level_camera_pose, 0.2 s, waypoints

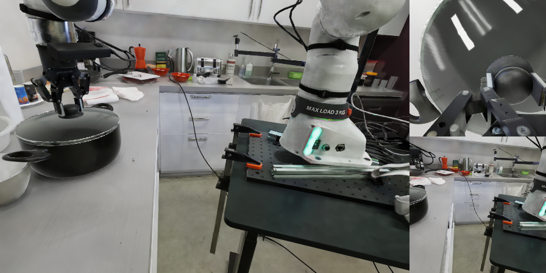R -352 208 532, 0 100 0, -46 0 -89, 46. Camera 359, 3 44 90, 100 -7 0
R412552383500600500454500411046

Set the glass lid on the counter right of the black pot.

R412541383501600500454501411006
